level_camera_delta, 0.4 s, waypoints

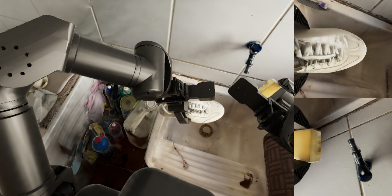R 369 486 266, 44 58 68, 47 -80 37, 56. L 153 661 287, 45 89 11, -6 15 -99, 77. Camera 751, 0 89 45, 100 0 0

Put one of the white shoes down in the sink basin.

R500500500500500500459 L578544494509517496459
